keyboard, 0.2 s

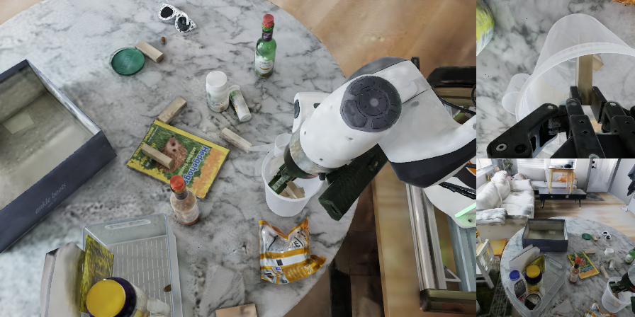R 85 717 324, -18 97 17, -68 0 -74, 14. Camera 816, 0 89 45, 100 0 0

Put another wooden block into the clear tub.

> z15
